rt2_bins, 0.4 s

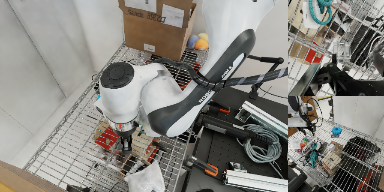R 575 185 81, 2 0 -100, -54 84 -1, 65. Camera 411 381 682, 26 -53 -80, -90 -44 0

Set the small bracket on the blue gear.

0 136 122 125 129 127 125 66
